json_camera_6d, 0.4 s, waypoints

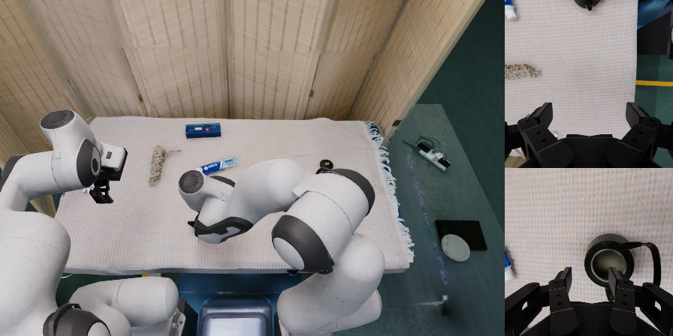R -173 153 1123, -3 35 93, 0 94 -35, 45. L -431 61 940, -2 52 86, -3 86 -52, 85. Camera 1156, 2 -54 -84
{"right": {"position": [-0.173, 0.153, 1.123], "rotation": [1.000, 0.010, 0.024, -0.001, 0.935, -0.354], "gripper": 0.045}, "left": {"position": [-0.431, 0.061, 0.940], "rotation": [0.999, 0.038, -0.001, -0.033, 0.856, -0.517], "gripper": 0.085}}

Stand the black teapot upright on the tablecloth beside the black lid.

{"right": {"position": [-0.184, 0.157, 1.134], "rotation": [1.000, 0.015, 0.018, -0.007, 0.934, -0.357], "gripper": 0.045}, "left": {"position": [-0.431, 0.061, 0.940], "rotation": [0.999, 0.038, -0.001, -0.033, 0.856, -0.517], "gripper": 0.085}}
